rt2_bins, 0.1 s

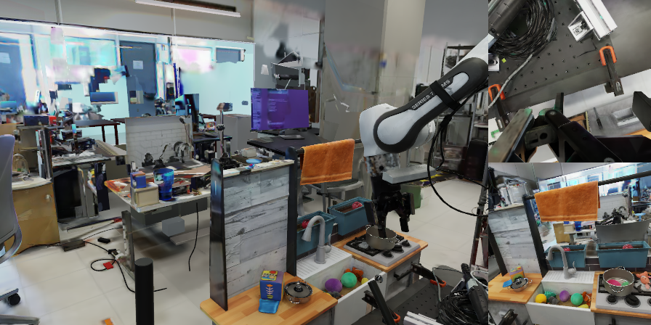R 325 96 465, -28 -1 -96, 26 96 -8, 72. Camera -146 912 860, 80 -55 -23, -57 -82 0

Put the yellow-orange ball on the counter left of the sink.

0 134 126 121 127 129 122 46
